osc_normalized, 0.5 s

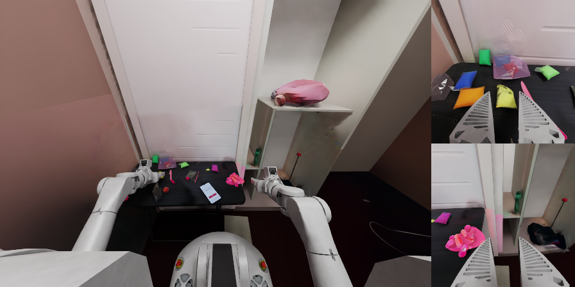R 411 -217 78, 82 0 -58, 0 -100 0, 59. L 489 419 39, 78 8 -61, 10 -99 0, 61. Base. Camera -123 28 633, 87 1 -50, 1 -100 0

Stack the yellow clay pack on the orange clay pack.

[0.000, 0.000, 0.000, 0.000, 0.000, 0.000, 0.01, 0.034, -0.007, -0.061, -0.002, 0.008, 0.056, -0.03, 0.000, 0.000, 0.000]
